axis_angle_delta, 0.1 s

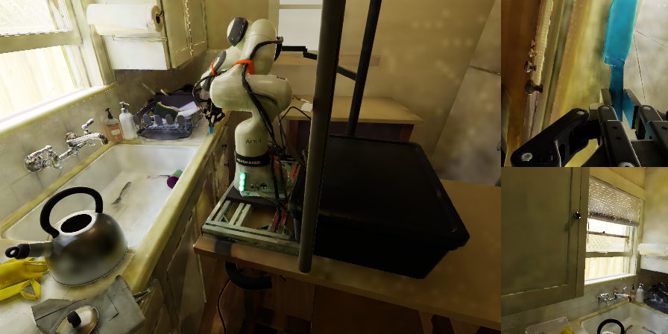R 428 -555 35, 27 11 -96, 86 43 29, 15. Camera -247 763 600, 27 -82 -51, -95 -31 0

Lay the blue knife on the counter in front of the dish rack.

position: -0.2 -0.6 0.2; rotation: -0.32 0.93 0.17 1.0; gripper: 0.0
